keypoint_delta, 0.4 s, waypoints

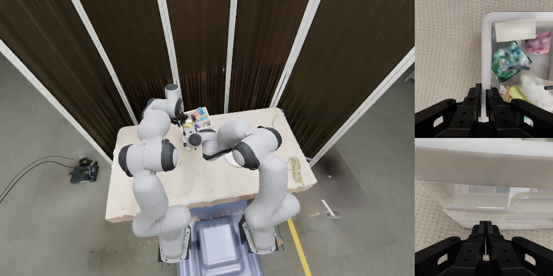R -137 1138 729, -15 86 48, 95 -1 32, 1. L -209 1021 804, -1 100 0, 95 1 33, 5. Camera 1248, -2 83 56, 100 2 0

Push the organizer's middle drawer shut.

R494506507503501497495501495 L500500500495500498504500502
